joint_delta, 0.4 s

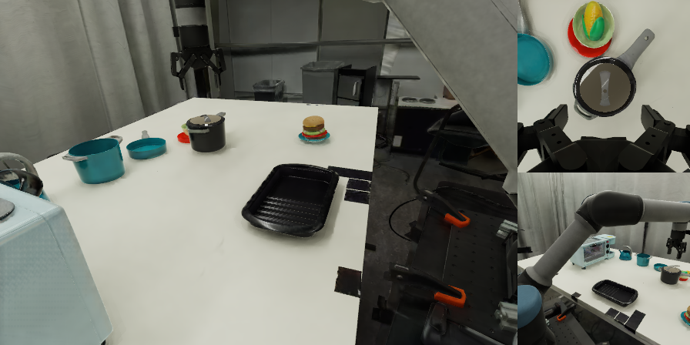R joints -195 -44 46 -92 -90 17, 803 -79 182, -1 0 -100, -53 -85 1, 85. Camera 182 490 336, 54 -71 -46, -81 -59 -4

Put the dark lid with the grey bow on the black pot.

R500498500500500500501
